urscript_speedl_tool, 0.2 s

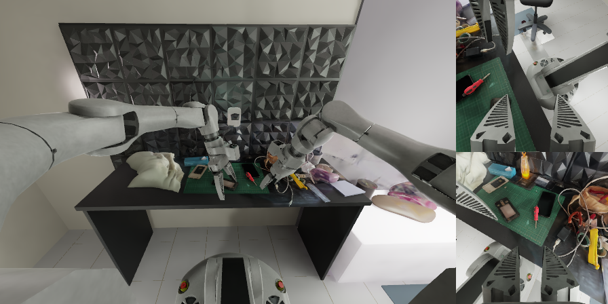R 188 463 574, -21 90 37, 87 0 49, 65. L 3 471 550, 26 96 -13, -43 0 -90, 119. Base. Camera 553, 0 46 89, 100 0 0

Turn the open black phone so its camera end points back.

speedl(in_tool([0.000, 0.000, 0.000, 0.00, 0.00, 0.00]), a=5) # right
rq_move(117) # right
speedl(in_tool([0.000, 0.000, 0.000, 0.00, 0.00, 0.00]), a=5) # left
rq_move(3) # left
set_base([0.049, 0.011, 0.00])
